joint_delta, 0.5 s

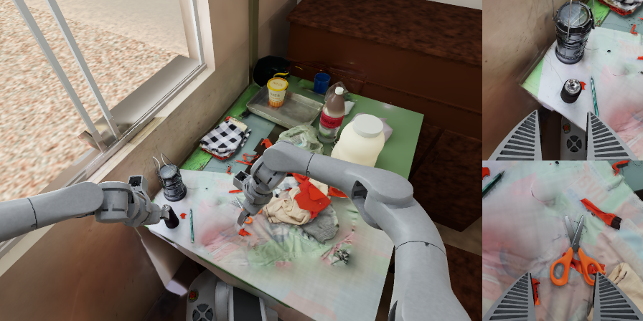R joints -10 -27 -89 -80 103 -67 -27, 535 -30 45, 16 14 -98, 69 -72 1, 92. L joints -52 68 159 -127 -137 20 45, 480 282 162, 38 0 -93, 1 -100 0, 68. Camera -5 10 1025, 63 -2 -78, -6 -100 -2

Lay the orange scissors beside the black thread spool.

R556552435581502505559502 L500500500500500500500502
